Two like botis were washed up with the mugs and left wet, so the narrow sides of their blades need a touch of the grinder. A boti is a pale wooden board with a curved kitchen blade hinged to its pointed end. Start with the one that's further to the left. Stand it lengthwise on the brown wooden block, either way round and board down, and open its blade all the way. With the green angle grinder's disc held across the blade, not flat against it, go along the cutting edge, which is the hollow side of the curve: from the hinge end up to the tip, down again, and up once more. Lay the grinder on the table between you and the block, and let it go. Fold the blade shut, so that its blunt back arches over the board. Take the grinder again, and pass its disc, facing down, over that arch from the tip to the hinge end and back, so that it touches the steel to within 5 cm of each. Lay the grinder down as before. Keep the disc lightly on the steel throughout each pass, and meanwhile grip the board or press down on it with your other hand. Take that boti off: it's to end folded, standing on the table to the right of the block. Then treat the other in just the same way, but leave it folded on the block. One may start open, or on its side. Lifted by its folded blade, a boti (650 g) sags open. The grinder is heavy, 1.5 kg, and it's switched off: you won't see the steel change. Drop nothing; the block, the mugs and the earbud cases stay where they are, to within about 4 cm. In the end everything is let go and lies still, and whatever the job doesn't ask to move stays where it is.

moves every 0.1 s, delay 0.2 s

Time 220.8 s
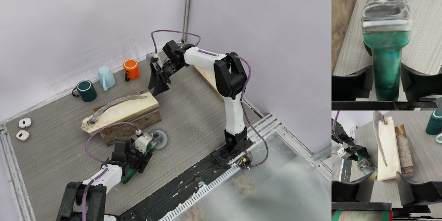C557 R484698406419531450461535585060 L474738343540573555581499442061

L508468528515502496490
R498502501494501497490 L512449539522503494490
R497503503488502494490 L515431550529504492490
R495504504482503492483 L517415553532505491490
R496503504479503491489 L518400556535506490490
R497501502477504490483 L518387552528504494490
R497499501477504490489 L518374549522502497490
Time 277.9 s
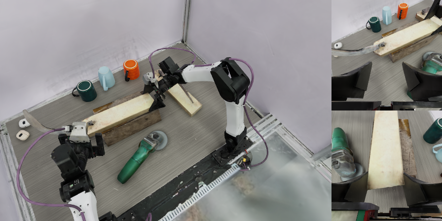C557 R478714399418538457454501589084 L430690346496533594600506503083

L564520491475529505500
L562520490476529506505
L559519490476528506505
L555526490478527507505
L553534490479526507500
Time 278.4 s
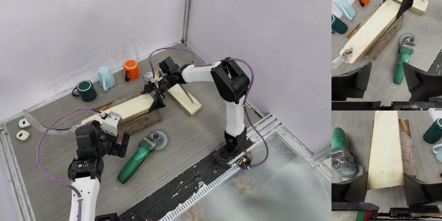C557 R478714399418538457454501589084 L454692347526554580594505466084

L537549488484519506500
L522556489489513505500
L507560492495507503500
L502562495498504503500
L501543500501503502500
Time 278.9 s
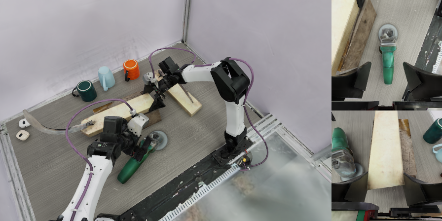C557 R478714399418538457454501589084 L474706345543572554580498440088

L501522504504503502500
L502505506506503501500
L502502504505503501500
L501505499502503501500
L501507496500503502500
